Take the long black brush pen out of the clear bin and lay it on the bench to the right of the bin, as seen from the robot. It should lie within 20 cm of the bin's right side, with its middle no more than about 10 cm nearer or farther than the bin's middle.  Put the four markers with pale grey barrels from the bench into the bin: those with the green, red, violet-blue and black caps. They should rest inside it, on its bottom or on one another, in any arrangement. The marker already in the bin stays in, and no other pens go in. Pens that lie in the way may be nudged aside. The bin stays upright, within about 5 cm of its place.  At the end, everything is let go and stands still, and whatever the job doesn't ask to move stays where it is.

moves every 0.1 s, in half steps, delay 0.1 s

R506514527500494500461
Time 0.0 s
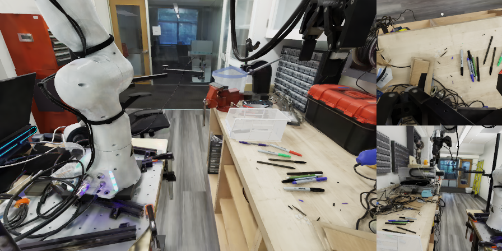C527 R556516335506599511512488598088e438447365

R512528553498488500461
R512526551498488498464
R519532564498484496473
R521534570498482496483
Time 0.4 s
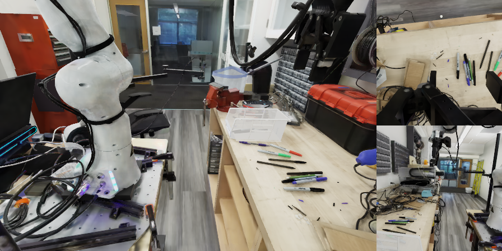C527 R557520341504599511507489599057e438447365

R522540580498480494492
R519532568500482494500
R521534570500482494500
R521536572500480494500
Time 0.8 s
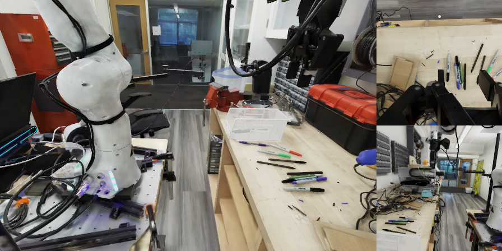C527 R559525352504599510499490599049e439447366

R524540580500478494500
R523534568500482494500
R523536570500480494500
R525538572500480494500
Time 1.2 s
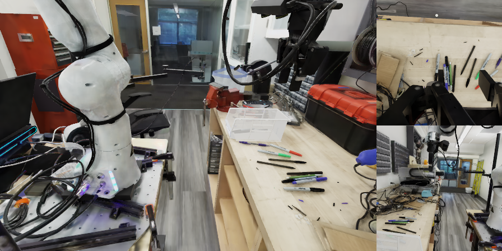C527 R561530361504599510492490599049e440447367

R526542582500476494500
R523534568500480496500
R523536570500480496500
R525536572502480494500
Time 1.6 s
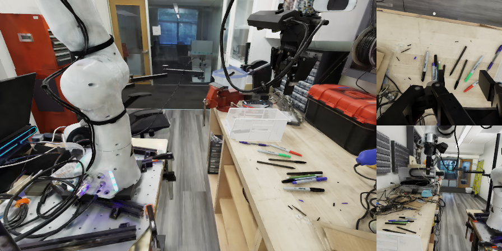C527 R564536372503600509482492598049e443447368

R526542582502476494500
R523534568502480494500
R523536572500480496500
R524538574500478494500
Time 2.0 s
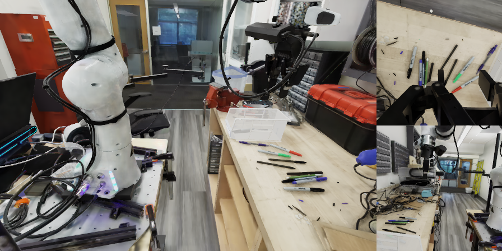C527 R566541382504599509474492596049e447447369

R526540584502476494500
R523534570502480494500
R523536572502480496500
R526536574502480496500
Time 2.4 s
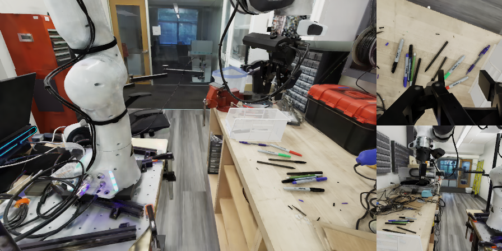C527 R568546392504600509466493594049e451447370

R530540583502478494500
R529532570502480496500
R530532575502480496500
R532532577502478496500
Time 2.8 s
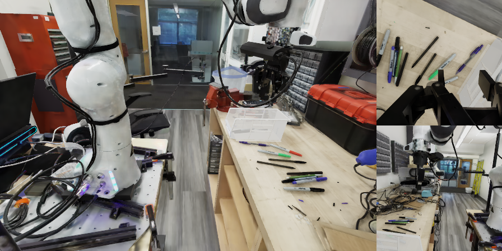C527 R570553404503600509457493590049e457448373

R535536587502476494500
R531530573502480496500
R532532577502480496500
R534534579502478496500
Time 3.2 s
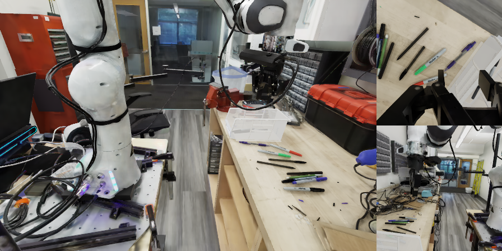C527 R571558413503600509450494586049e462449375

R537536587502476494500
R533530573502480494500
R532534575502480494500
R534534577500478496500
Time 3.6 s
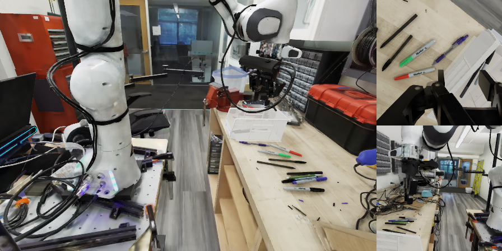C527 R574563424503599510442494581049e468451378

R538538585500476494500
R535530571500480494500
R537534573498478494500
R536536575498478494500
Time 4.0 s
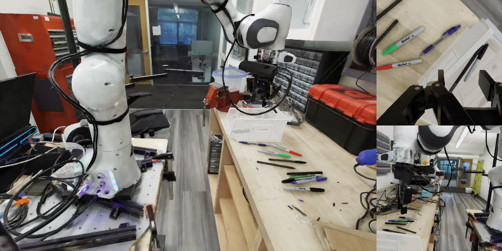C527 R576568435503599511436493576049e475454382

R538538581498476494500
R535532571498478494500
R535530565498480494500
R534526555498482494500
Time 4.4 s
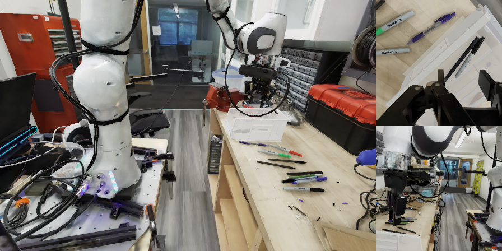C527 R578574445503599511429494570049e481457386

R532522549500484494500
R531518542500486494500
R527514538500486494500
R526510532498488494500
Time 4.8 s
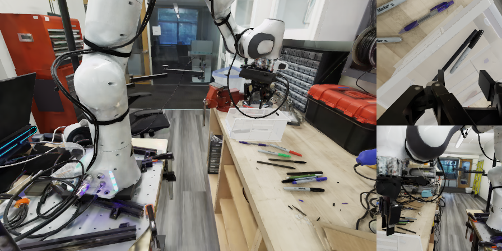C527 R580577451502599512425494566049e485461389

R524508528498488494500
R522506526498490494500
R520506526498490494500
R520506526500490494500
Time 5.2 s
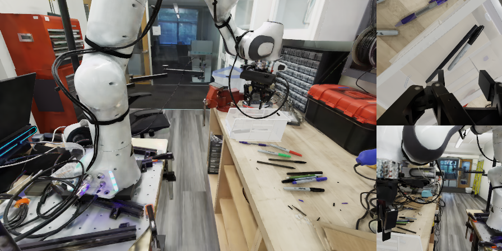C527 R581579454502599512423494564049e487462390

R518506521500490494500
R519502515500492494500
R517500511498494494500
R517498509498494494500
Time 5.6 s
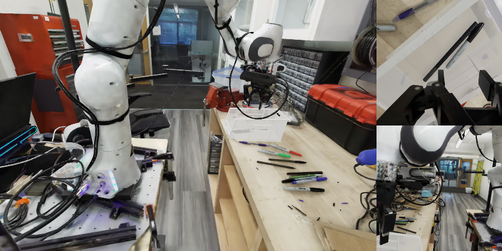C527 R581580456502599512422494563049e488464391

R515498507498494496500
R513498507498494496500
R512498505
R508500505
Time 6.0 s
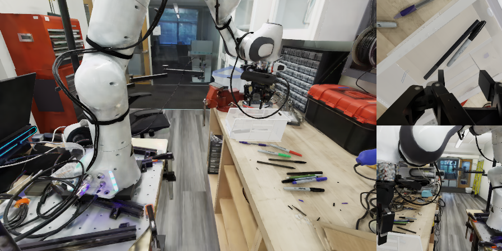C527 R582580457503599512421496562049e489464391

R506500502
hold
hold
hold
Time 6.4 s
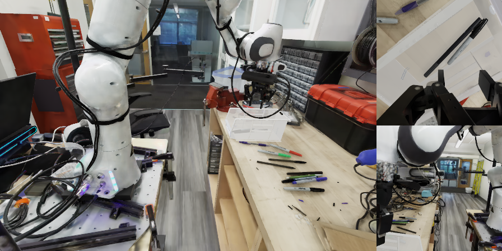C527 R583580458504599511420496560049e490465392

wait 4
R512524507506496494500
R525548512511490489500
R533574519517486485500
R535590519519486485500
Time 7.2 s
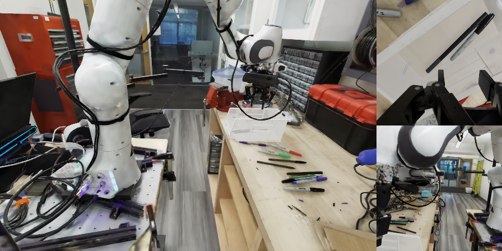C527 R586582459508599514418499558049e491466392

R529584516519488487500
R525584516519490491500
R523582518517492493500
R513558515514494497500
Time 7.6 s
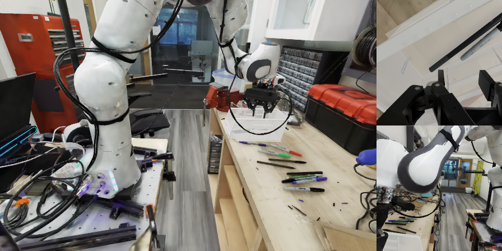C527 R592596461515597521414502551049e498472394

R509556513512498499500
R509550513510500501500
R507546513508502503500
R507544513508502503500
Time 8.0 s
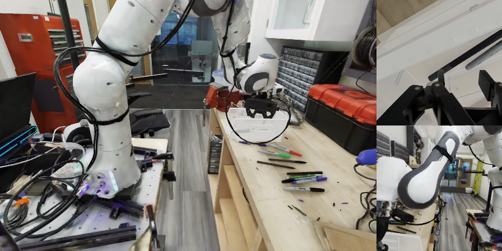C527 R593605462516596524413502549049e502477394

R507538513508502503500
R505528512508502503500
R505522510506502502500
R503516510506502502500
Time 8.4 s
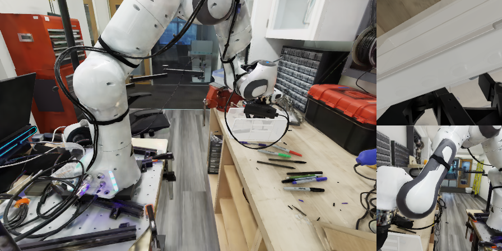C527 R593612462516596524413502549049e505481395

R503510508506502502500
R503510508506502502500
R501512508506502500500
R501512508506504500500
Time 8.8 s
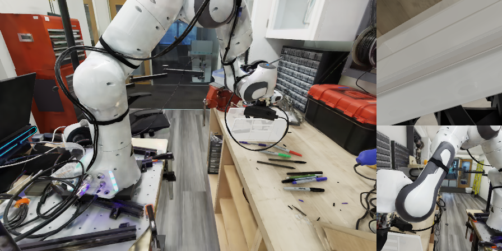C527 R594614462515596524413502549049e506483396

R502512504506504502500
R502512502506502502500
R502506502506502502500
R502504502506502502500
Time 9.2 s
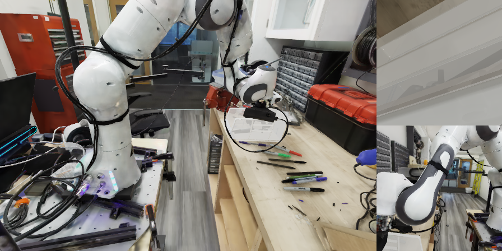C527 R594615462516596525413502549049e507484396

R502504502506504502500
R500504502506504502500
R500504502506504502500
R500502502506504502500
R500502504
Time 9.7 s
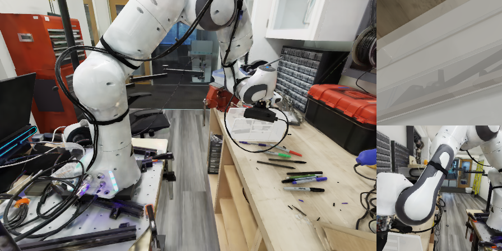C527 R594615462516596525413501549049e507484396

R498502504
R498502504
R498500504
hold
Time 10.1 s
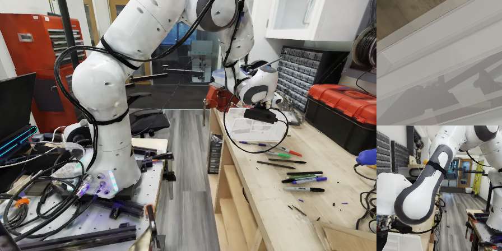C527 R594616462515595527414500551049e508485395

hold
hold
hold
hold
hold
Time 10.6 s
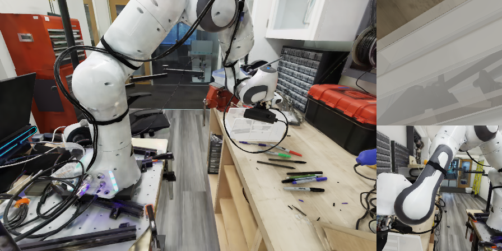C527 R594616463515595527414500550049e508485395

hold
hold
R500502498498506500490
R498502496498514502490
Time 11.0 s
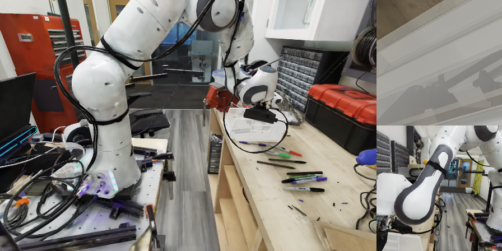C527 R594616463515595527414499550047e508485395

R498502494496522502492
R501502490496528502500
R501498492496522500489
R500496496496516500489
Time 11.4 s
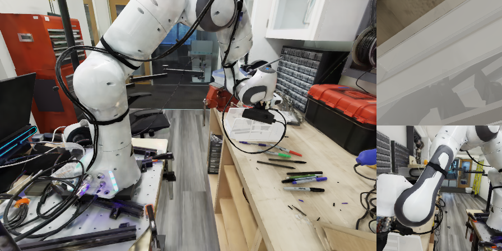C527 R594617462516595526417499556038e507485397

R498496494496512500491
R499496492496508502500
R499496492496508502500
R499496492498508502500
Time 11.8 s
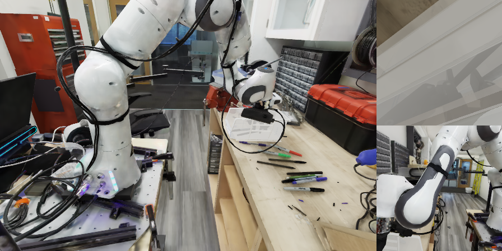C527 R594616463518595525419500559028e507485398

R497484492498506502500
R497470492
R483464485491500507500
R469460480485498513500
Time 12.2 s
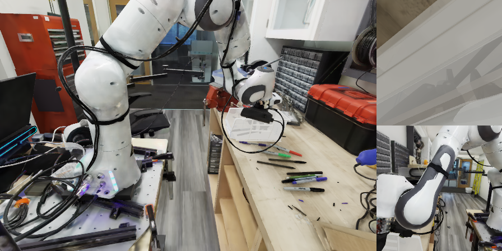C527 R595616463518595524421499561028e506484399

R450464472478496520500
R438468469472494526500
R435474465468494528500
R437480461464494527500
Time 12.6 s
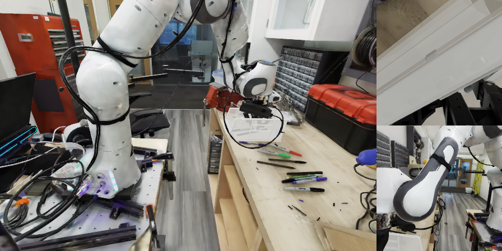C527 R588613460507599515420496560028e503481400

R443484461462498525500
R447488462462502523500
R451490464460504521500
R454490466460504521500
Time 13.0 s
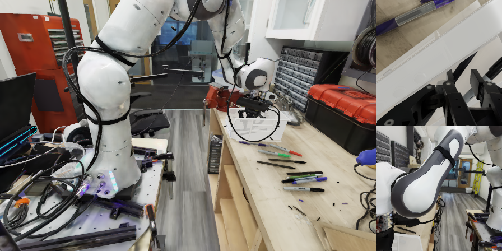C527 R577613456493600499420495560028e500480403

R472492474471502514500
R480496478473504512500
R484502477475504512500
R486504477475506512500
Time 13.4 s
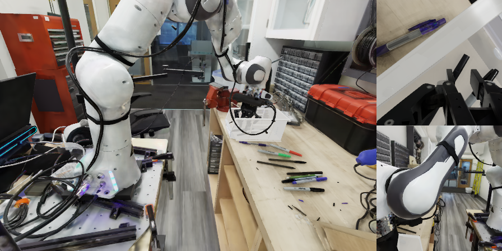C527 R570611453484598485422496563028e498480406

R493504481479504508500
R497502486481504509500
R497502486481506509500
R495500486481508509500
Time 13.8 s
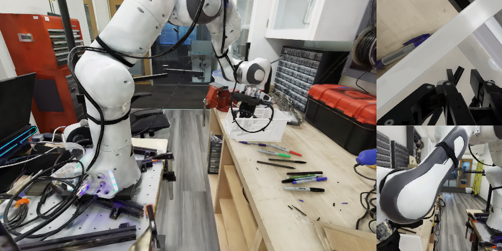C527 R567612451477595478425497566028e499483408

R495502488483508509500
R497502490483508507500
R501500490488504505500
R507500492492502501500
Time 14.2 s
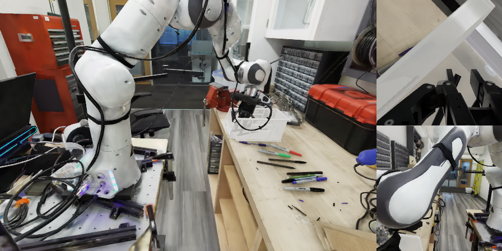C527 R564613451472592474428498569028e500485410

R509498493494500502500
R509496493
R509496493
R509496493
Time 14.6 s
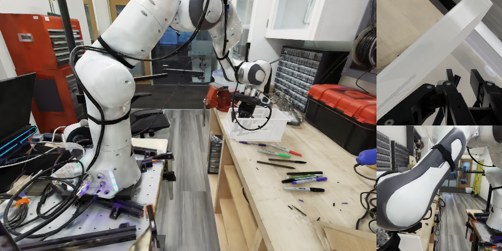C527 R564613451471592473428498570028e500486410

R509498493
R506498494
R504500496
hold
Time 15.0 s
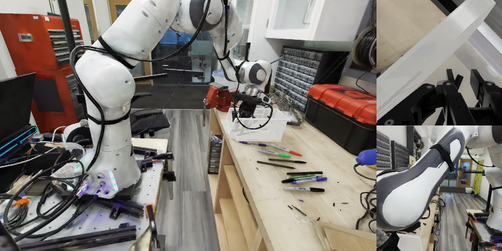C527 R565612450471591471428499569028e501487411

hold
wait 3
R494504498498498502500
R490508495496498504500
R490510497496496506500
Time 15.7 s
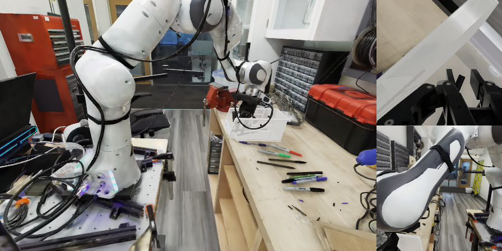C527 R565613449471591470428500569028e501488411

R492514501
R496518504
R500514504
R500510504
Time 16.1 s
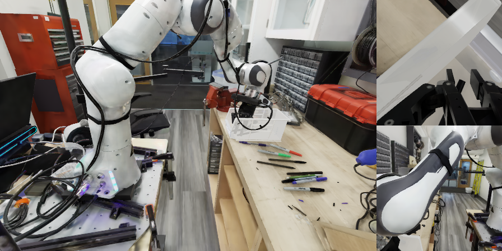C527 R564614449470590468427500569028e502489411

R500508504
R500504504
R500502504
R500502506
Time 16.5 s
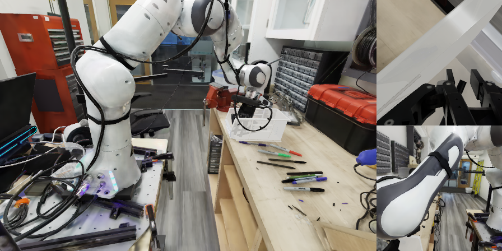C527 R564615449469590468427500569028e502490412

R500502506
R500502504
hold
hold
hold
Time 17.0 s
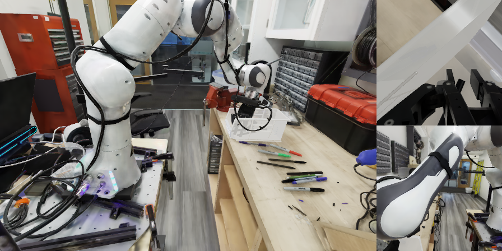C527 R564616449469590468427500568028e502490412

hold
R500500500500500500473
R500500500500500500473
R500500500500500500475
R500500500500500500485
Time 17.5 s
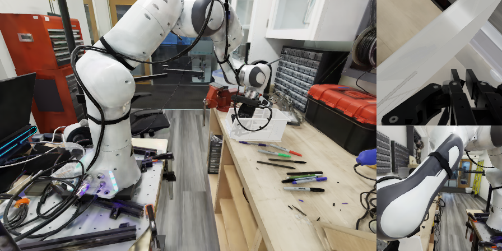C527 R564616449470590468427500568013e502490412

R500500500500500500489
R500500500500500500489
R500500500500500500489
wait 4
R500478500
R500456500500502500490
R500428500500504500490
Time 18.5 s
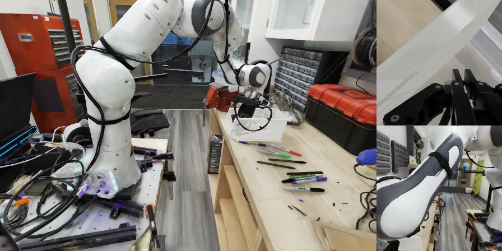C527 R564615449470590468427500568011e502490412

R498402500
R494370498500508500490
R492350495500510500490
R488338495502512500490
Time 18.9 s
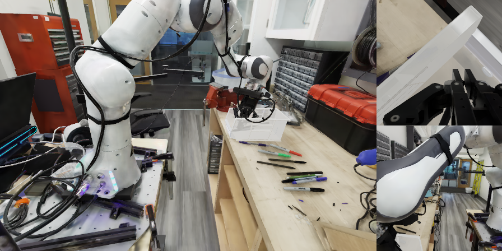C527 R565604450469590468427500569011e500486410

R487336493502514500490
R485382493502512500490
R482430495502512500490
R482474497502510502490
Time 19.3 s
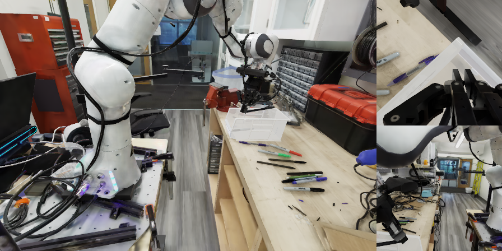C527 R566582450470590468429501570011e496478407

R482496499500510504490
R482502497500510504490
R484502499502510502490
R488500499502508502490
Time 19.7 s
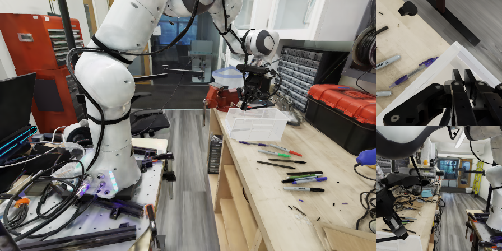C527 R565581449469590469430501571011e495476406

R492498499
R494496498
R496494500
R498494500
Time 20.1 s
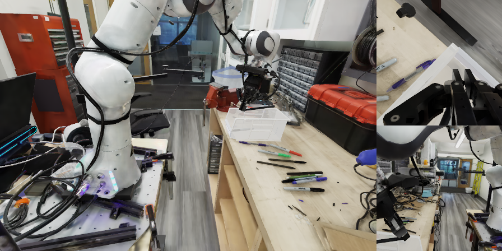C527 R564581449467590470432500573011e495476406

R498494500
R498496500
hold
hold
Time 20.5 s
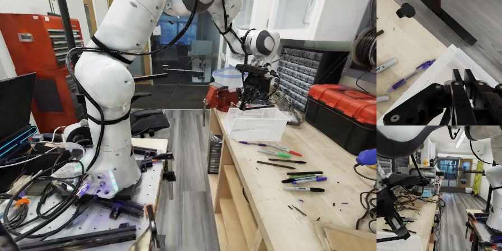C527 R564580449467590470432500574011e495476406

hold
hold
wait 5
R495494482508510501490
R489488461516520503490
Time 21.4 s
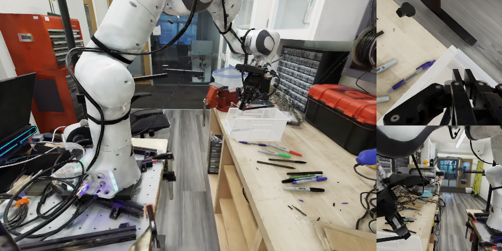C527 R564580449467590471432499574011e494475405

R481482434524532506490
R475478412530540506490
R469486403534542505490
R461496401534540505490
